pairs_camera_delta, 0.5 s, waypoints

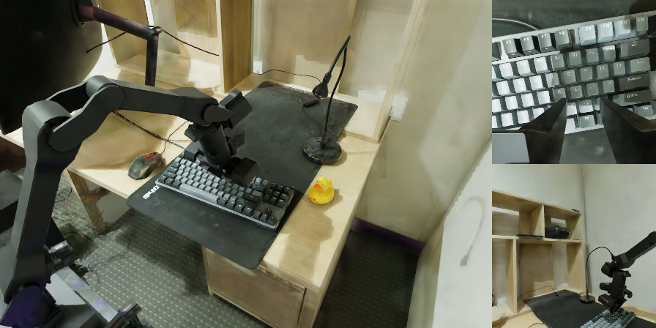R -49 36 799, 17 60 78, 81 37 -45, 28. Camera 622, 0 -77 -64

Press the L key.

position x=+0 y=+12 z=+17 rotation rx=-0.3 ry=-0.4 rz=-0.6 grip=-28
